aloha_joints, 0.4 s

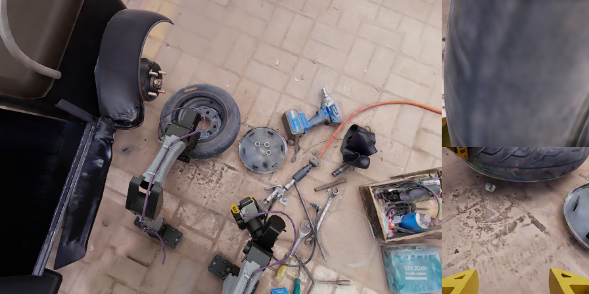R joints -2 60 30 -19 -51 -40, 252 -58 152, 45 75 -48, 85 -52 -2, 42. L joints 9 106 82 -65 1 -93, 340 225 95, 1 -1 -100, 98 20 1, 76. Camera 197 -24 1295, 17 12 -98, 50 -86 -1
[0.149, 1.852, 1.424, -1.132, 0.009, -1.617, 0.82, -0.038, 1.040, 0.520, -0.329, -0.882, -0.702, 0.45]

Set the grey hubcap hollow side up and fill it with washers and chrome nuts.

[0.160, 1.955, 1.627, -1.109, -0.001, -1.621, 0.36, -0.038, 1.040, 0.520, -0.329, -0.882, -0.702, 0.46]
